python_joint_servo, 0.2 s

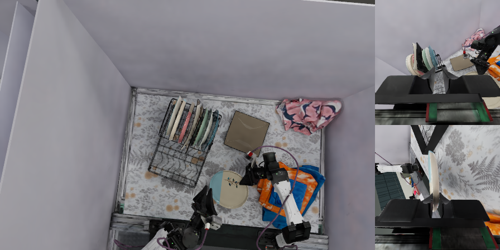R joints 18 113 93 -63 -55 -8, 303 -65 151, -18 79 -58, 42 -48 -77, 13. L joints -50 55 70 -10 -27 26, 267 126 437, 92 -38 8, -32 -86 -40, 21. Camera 364 219 1533, 15 2 -99, 10 -100 0
right.servo_j([0.308, 1.970, 1.625, -1.097, -0.959, -0.143])
right.gripper.move(0.013)
left.servo_j([-0.878, 0.961, 1.219, -0.179, -0.472, 0.446])
left.gripper.move(0.021)

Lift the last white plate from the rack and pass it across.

right.servo_j([0.343, 2.133, 1.711, -1.435, -1.077, -0.536])
right.gripper.move(0.000)
left.servo_j([-0.524, 1.069, 1.370, -0.405, -0.081, 0.254])
left.gripper.move(0.020)
